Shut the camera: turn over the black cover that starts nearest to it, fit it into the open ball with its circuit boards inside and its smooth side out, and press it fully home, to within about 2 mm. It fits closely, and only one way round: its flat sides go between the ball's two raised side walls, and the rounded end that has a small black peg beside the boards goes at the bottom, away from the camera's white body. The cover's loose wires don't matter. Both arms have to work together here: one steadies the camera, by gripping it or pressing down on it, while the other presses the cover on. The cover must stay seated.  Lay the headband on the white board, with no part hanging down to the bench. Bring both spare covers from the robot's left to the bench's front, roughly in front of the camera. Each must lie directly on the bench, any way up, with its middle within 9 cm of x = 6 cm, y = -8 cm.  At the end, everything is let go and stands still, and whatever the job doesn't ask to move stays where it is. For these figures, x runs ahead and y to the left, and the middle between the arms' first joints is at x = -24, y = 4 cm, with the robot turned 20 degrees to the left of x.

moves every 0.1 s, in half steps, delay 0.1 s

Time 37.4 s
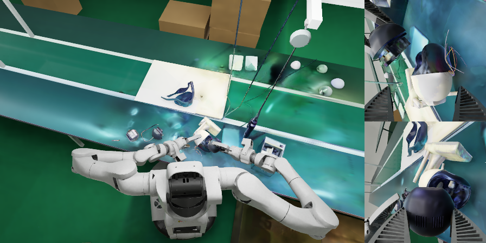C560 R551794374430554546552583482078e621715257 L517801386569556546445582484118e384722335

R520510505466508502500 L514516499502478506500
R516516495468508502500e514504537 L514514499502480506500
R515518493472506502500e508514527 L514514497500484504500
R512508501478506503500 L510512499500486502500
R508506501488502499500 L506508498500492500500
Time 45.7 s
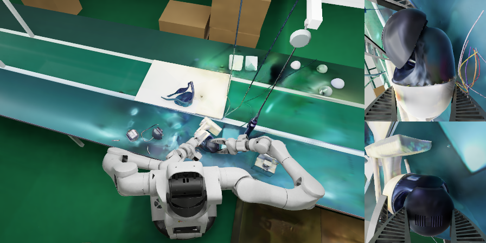C560 R550815381431568526543567440077e626728283 L528815397549559564443577472104e412749347

R508494507
R510494507
R508496507e494514498
R506498506e496514498
R503496508
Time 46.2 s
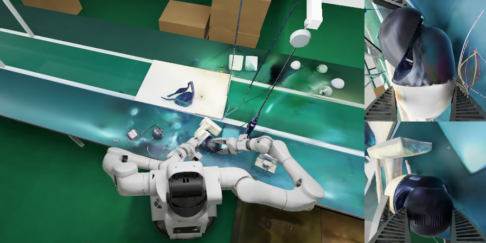C560 R552814381431568526543567440076e626729282 L528815397549559564443577472104e412749347

R502496506
R500498504
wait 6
R502500500502502496500
R502500500507504492500
R500500496509506491500
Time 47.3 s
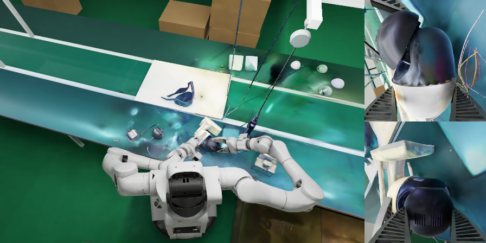C560 R552813383432568529543568441076e625730280 L528815397549559564443577472104e412749347

R499502492509506489500
R499502492509506491500
R500500494509506491500
R502500496504504494500
R500500496
